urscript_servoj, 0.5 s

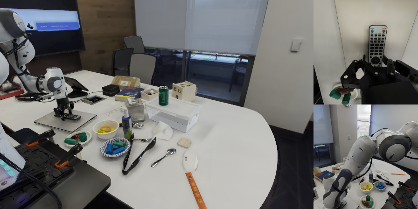R joints 55 61 -12 -94 23 152 107, 475 432 27, -1 0 -100, 98 19 -1, 64. Camera -72 -651 614, 76 48 -43, 53 -85 -2
servoj([0.9519, 1.0705, -0.2086, -1.6376, 0.3936, 2.6553, 1.8607])
rq_move(68)

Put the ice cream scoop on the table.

servoj([0.9613, 1.0655, -0.2161, -1.6461, 0.3917, 2.6632, 1.8670])
rq_move(58)
